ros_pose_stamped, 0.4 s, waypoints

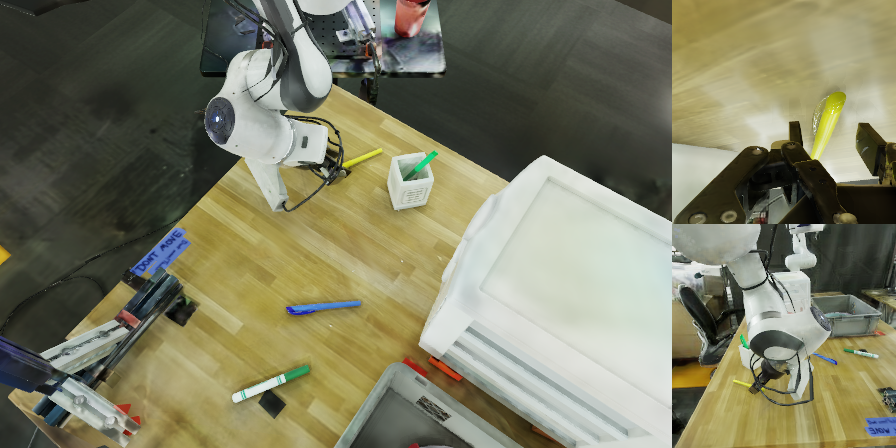R 457 47 21, -29 54 -79, -88 -47 0, 40. Camera 1053 33 906, -46 1 -89, 0 100 1
pose: {position: {x: 0.4572, y: 0.0468, z: 0.0209}, orientation: {x: -0.813, y: 0.485, z: 0.275, w: 0.167}}
gripper: {position: 0.0402}

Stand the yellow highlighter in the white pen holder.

pose: {position: {x: 0.4573, y: 0.0441, z: 0.0168}, orientation: {x: -0.812, y: 0.494, z: 0.268, w: 0.160}}
gripper: {position: 0.0004}
